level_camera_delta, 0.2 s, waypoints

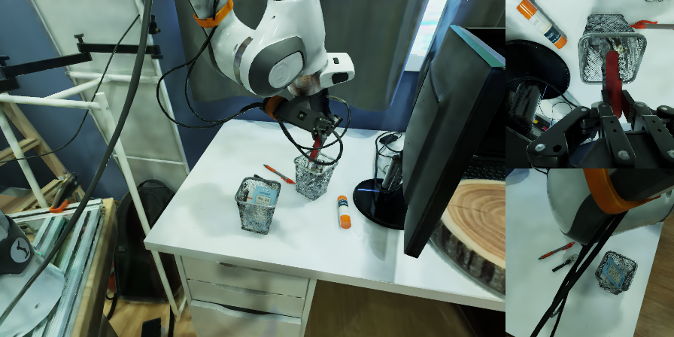R 173 307 592, 33 89 30, -68 0 74, 20. Camera 500, 0 57 82, 100 0 0

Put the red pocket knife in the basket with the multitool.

R507552501502500498480
